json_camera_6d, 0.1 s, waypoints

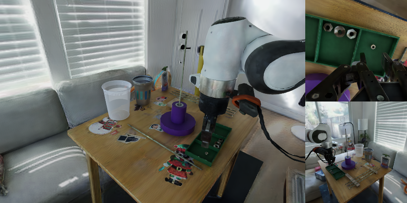R 167 122 557, 0 88 47, -39 44 -81, 32. Camera 424, 2 -88 -48
{"arm": {"position": [0.167, 0.122, 0.557], "rotation": [0.920, 0.185, -0.346, -0.392, 0.437, -0.809], "gripper": 0.032}}

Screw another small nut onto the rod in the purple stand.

{"arm": {"position": [0.174, 0.133, 0.553], "rotation": [0.913, 0.203, -0.353, -0.407, 0.428, -0.807], "gripper": 0.032}}
